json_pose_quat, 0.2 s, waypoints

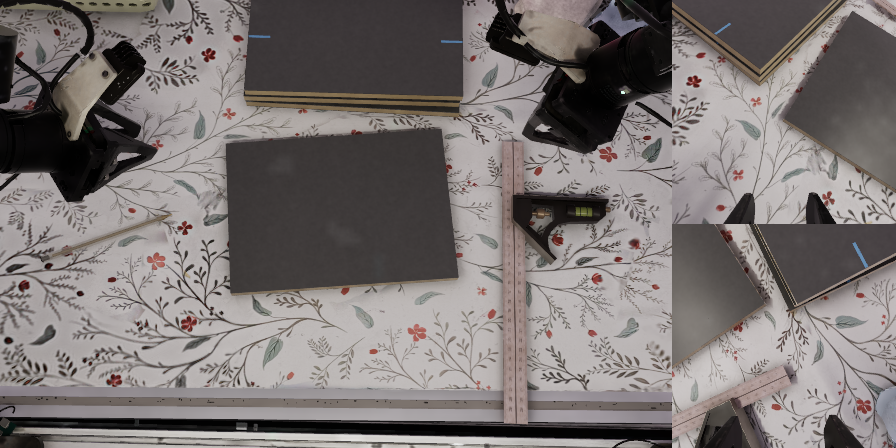R 359 -197 99, 10 43 -90, 89 -45 -11, 52. L 322 212 94, 30 -65 -70, -80 -57 18, 30. Camera -7 -1 875, 30 1 -95, 1 -100 -1
{"right": {"position": [0.359, -0.197, 0.099], "rotation": [0.161, -0.836, -0.500, -0.157], "gripper": 0.052}, "left": {"position": [0.322, 0.212, 0.094], "rotation": [0.247, 0.835, -0.393, 0.296], "gripper": 0.030}}

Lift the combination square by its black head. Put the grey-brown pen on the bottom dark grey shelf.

{"right": {"position": [0.317, -0.222, 0.093], "rotation": [0.130, -0.802, -0.573, -0.109], "gripper": 0.053}, "left": {"position": [0.290, 0.232, 0.083], "rotation": [0.240, 0.801, -0.452, 0.310], "gripper": 0.029}}
